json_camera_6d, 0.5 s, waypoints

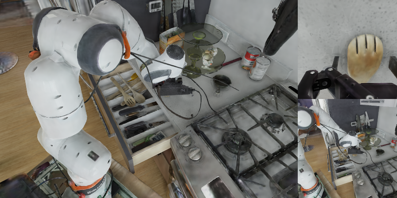R 89 -51 1065, -3 36 93, -100 5 -5, 80. Camera 779, 0 -66 -75
{"arm": {"position": [0.089, -0.051, 1.065], "rotation": [0.065, 0.931, -0.359, -0.998, 0.051, -0.048], "gripper": 0.080}}

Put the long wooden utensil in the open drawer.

{"arm": {"position": [0.089, -0.052, 1.063], "rotation": [0.066, 0.931, -0.358, -0.998, 0.052, -0.047], "gripper": 0.040}}
